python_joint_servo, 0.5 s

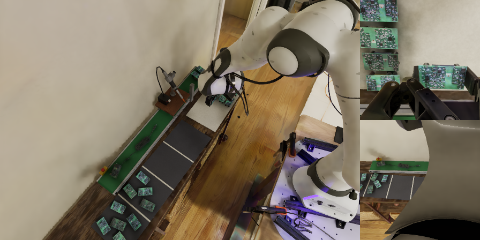R joints -11 43 -9 -119 33 165 -48, 520 -223 80, 8 0 -100, 1 100 0, 61. Camera 311 430 993, 27 -43 -86, -85 -53 0
arm.servo_j([-0.188, 0.752, -0.153, -2.079, 0.581, 2.882, -0.840])
arm.gripper.move(0.061)

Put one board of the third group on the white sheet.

arm.servo_j([-0.218, 0.884, -0.135, -1.955, 0.596, 2.899, -0.838])
arm.gripper.move(0.021)
